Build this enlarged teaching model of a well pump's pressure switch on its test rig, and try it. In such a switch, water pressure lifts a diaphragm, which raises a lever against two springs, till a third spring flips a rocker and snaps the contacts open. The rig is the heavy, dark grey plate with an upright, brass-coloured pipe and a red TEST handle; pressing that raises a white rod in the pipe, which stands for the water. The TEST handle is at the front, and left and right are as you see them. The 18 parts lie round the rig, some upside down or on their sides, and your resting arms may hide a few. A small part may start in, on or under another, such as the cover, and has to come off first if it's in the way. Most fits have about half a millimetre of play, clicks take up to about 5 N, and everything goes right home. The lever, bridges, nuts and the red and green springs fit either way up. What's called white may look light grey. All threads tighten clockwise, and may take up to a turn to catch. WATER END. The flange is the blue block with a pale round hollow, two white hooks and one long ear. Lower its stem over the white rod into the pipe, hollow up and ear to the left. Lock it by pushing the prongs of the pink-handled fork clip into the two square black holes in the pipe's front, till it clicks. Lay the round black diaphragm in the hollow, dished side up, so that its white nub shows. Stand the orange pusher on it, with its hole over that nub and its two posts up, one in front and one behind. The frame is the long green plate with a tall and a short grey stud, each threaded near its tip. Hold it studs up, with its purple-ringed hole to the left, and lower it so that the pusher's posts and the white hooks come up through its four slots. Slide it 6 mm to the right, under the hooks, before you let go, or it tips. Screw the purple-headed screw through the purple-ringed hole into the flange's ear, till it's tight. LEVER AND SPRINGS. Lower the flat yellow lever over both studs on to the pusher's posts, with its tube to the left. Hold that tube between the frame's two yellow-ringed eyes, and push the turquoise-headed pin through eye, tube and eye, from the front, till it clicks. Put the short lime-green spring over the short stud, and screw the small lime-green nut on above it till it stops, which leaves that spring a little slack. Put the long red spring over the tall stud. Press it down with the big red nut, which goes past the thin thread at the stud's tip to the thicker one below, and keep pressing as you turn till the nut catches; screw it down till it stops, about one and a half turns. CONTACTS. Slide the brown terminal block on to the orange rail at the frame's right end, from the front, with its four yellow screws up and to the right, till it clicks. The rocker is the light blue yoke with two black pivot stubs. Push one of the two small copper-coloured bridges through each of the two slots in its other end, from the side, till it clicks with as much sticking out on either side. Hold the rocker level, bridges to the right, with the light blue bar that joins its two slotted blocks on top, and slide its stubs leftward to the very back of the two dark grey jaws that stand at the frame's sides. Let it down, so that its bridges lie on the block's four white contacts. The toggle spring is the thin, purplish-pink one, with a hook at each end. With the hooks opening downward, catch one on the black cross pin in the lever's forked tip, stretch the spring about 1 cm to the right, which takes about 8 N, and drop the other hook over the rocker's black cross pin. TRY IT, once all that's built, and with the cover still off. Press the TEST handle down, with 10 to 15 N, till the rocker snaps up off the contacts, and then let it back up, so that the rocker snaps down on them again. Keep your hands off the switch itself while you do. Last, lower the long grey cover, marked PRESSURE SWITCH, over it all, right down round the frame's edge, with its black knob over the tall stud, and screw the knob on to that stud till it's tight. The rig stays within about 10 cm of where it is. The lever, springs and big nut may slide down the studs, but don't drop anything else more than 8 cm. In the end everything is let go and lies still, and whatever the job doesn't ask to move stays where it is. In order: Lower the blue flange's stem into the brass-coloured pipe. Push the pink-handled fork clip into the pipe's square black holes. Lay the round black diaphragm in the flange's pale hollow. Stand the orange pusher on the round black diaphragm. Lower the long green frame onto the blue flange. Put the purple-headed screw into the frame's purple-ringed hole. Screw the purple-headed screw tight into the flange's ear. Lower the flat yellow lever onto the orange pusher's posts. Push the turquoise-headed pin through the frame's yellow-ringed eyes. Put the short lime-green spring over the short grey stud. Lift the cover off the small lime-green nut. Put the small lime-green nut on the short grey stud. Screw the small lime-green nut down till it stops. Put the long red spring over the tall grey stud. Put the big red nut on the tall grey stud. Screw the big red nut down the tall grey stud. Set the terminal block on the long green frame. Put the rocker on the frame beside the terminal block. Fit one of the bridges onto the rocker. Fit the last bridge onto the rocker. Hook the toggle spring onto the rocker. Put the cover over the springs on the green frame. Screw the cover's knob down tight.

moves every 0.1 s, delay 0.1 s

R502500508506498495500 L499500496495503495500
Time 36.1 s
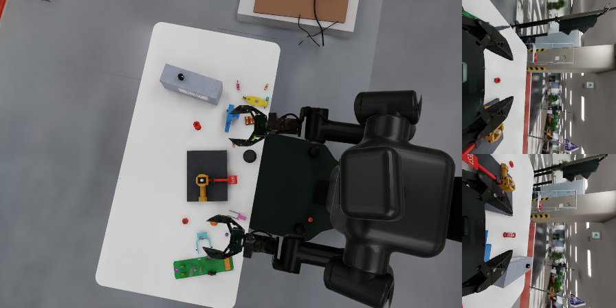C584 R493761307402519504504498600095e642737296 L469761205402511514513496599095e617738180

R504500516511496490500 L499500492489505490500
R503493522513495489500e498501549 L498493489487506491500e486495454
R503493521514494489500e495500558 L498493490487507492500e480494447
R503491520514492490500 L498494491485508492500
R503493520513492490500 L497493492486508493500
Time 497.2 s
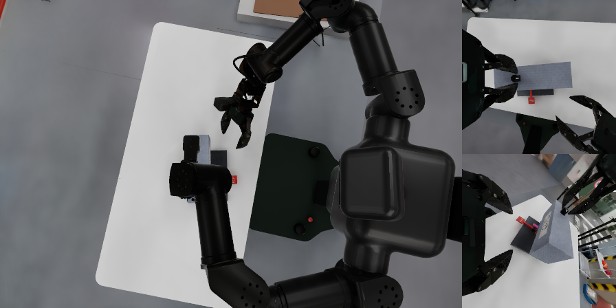C584 R499770288469564430447549569094e578680371 L471747254500600501600500497029e507656193

L500501499500500500479
L500501499500500500479
L500501499500500500479
L500501500500518500490
L500501500500536500490
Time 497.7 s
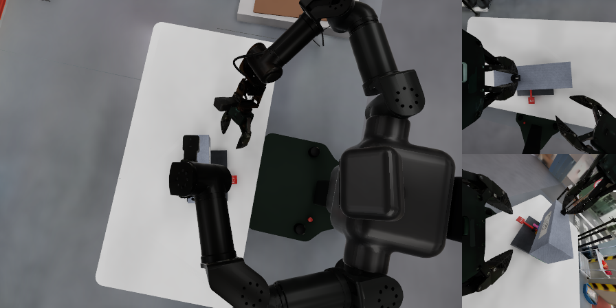C584 R499770288469564430447549569094e578680371 L471747254500600501600500492022e507655193

L501501496499542501490
L500501496499543501490
L500501496499542500490
L500501497499541500490e499508483
L500501497500530500490e498510488
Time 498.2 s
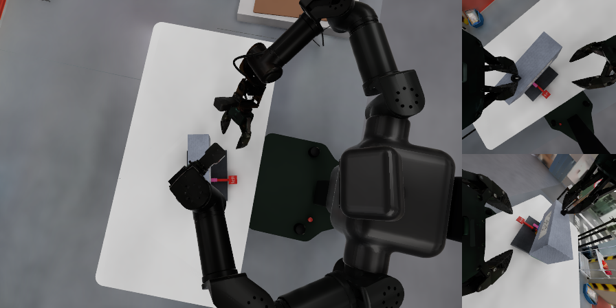C584 R499770288469564430447549569094e578680371 L471747255500600500571500429022e509650185

L500502498500518499490
L499502498500526500490
L499501498500538500490
L499501498500541500490
L499501499499540500490
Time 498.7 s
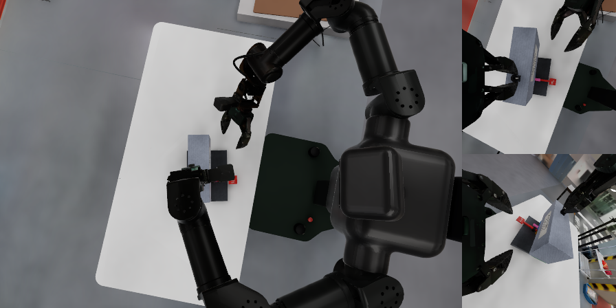C584 R499770288469564430447549569094e578680371 L471747254500600501518501402022e508654181

L499501500499540500490e495519520
L498501500500541500490e495522525
L498501501500541499490
L498501501500540500490
L499501501500522500490
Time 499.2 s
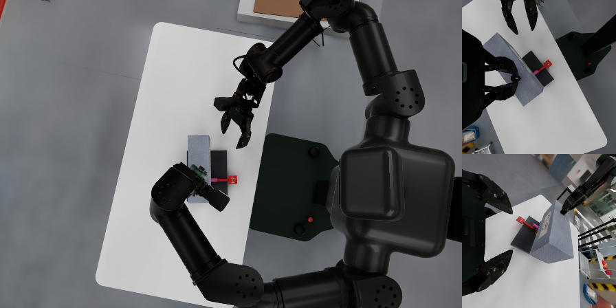C584 R499770288469564430447549569094e578680371 L471747254499600500436500423022e506662194

L499500501500504499490
hold
hold
hold
hold
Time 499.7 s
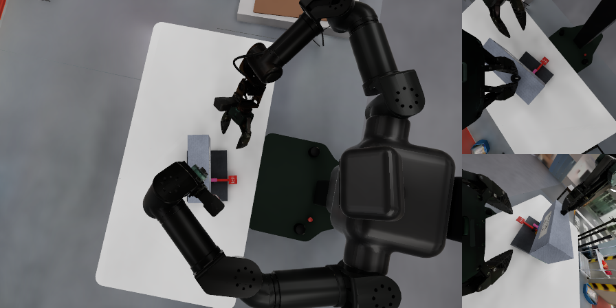C584 R499770288469564430447549569094e578680371 L471747254500600500427500431022e506665198

L499500500500500501514
L500500500500500500509
L500500500500500500507
hold
hold
hold
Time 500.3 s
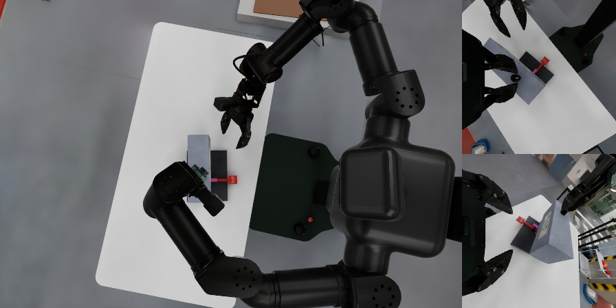C584 R499770288469564430447549569094e578680371 L471748254500600500428500431029e506665198

hold
L499500501500493501500
L499499502500486501500
L498500497499473500500
L499500496499462500500
L501501493498459500500
L503501496499460500500
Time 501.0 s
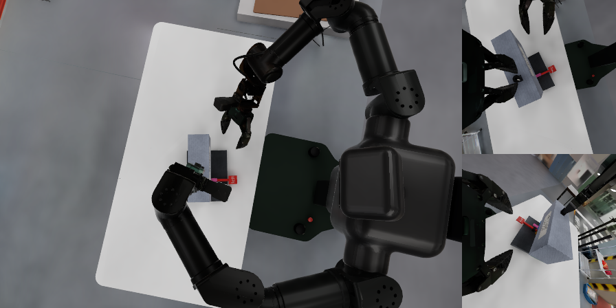C584 R499770288469564430447549569094e578680371 L470747255499600501468500405030e506661189

L503500497499460500500
L503500498499460500500e501501483
L503500499500460500500e500504489
L506500502501459499500
L504500502500459499500
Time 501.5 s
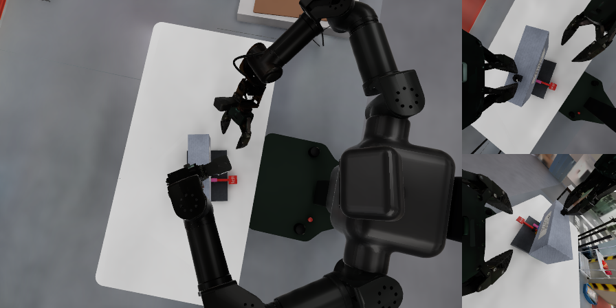C584 R499770288469564430447549569094e578680371 L470748254499600499538499408030e507659180

L503499503501460500500
L502499503501460501500
L503499503500460500500
L503499504500460500500
L500499504501459500500e496525524
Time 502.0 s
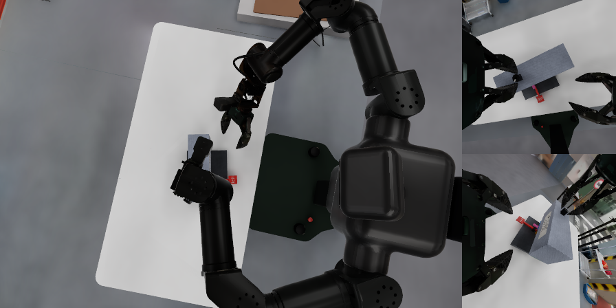C584 R499770288469564430447549569094e578680371 L471748253500600499593499462030e506660186

L501500505501477499500e498519514
L503501506501495499500
hold
hold
hold
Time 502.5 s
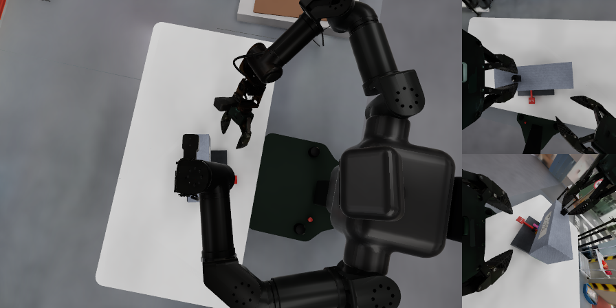C584 R499770288469564430447549569094e578680371 L471747254500600499600499498030e505666193

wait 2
L500501500501500500470
L500501500500500500470
L500500499500500500479
L500500499500500500479
L500500499500500500479
L500500500500518500490
L500500500500537499490
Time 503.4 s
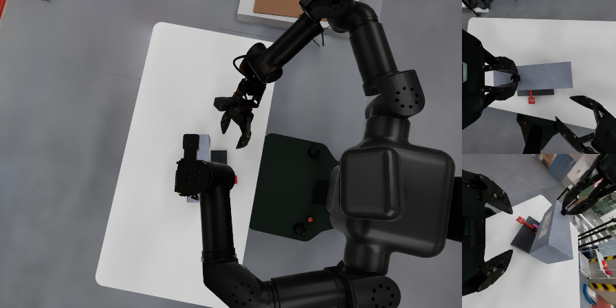C584 R499770288469564430447549569094e578680371 L471747255500600500600499492022e505666191

L499500498499543500490
L499500498500542501490
L499500498500542501490
L499500498500542501490
L499501499500530500490
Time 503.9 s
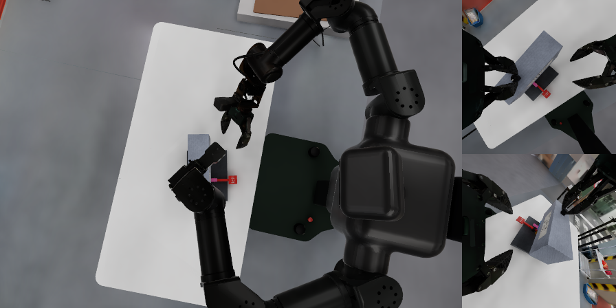C584 R499770288469564430447549569094e578680371 L471748255500600499565499424022e507659182

L498501499500518500490
L498501499500527500490e499510497
L498501499500538500490e498513500
L498501499501540499490
L498501500500540500490
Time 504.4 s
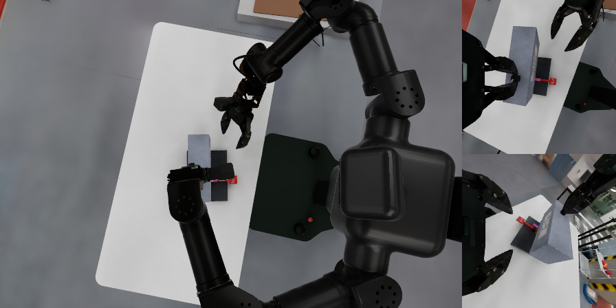C584 R499770288469564430447549569094e578680371 L471748254500600499509499400022e506662181

L498501501500540500490
L498500501500541500490
L497500501500540500490
L497500501500540500490e501519539
L498500501501522499490e501515523
